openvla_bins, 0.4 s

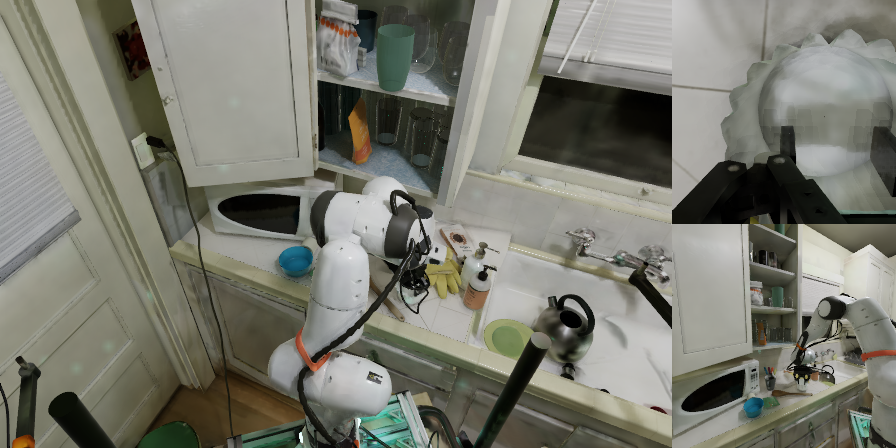R 255 210 1472, 6 71 70, -44 -61 66, 48. Camera 1193, 0 -73 -68

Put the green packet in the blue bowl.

115 101 108 129 136 136 171
